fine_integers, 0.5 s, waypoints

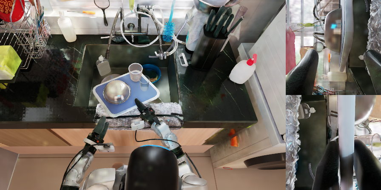R 345 82 95, 69 72 -4, 4 1 100, 12. L 234 201 108, 95 -30 1, 0 -1 -100, 51. Camera -23 20 836, 49 5 -87, 12 -99 2
34549,8241,9482,7465,18089,17570,1195,23373,20124,10823,-10538,14191,-14372,5125

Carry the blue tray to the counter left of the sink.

33849,9436,10137,7062,18090,17786,0,25715,19050,10482,-10582,14251,-14386,5048
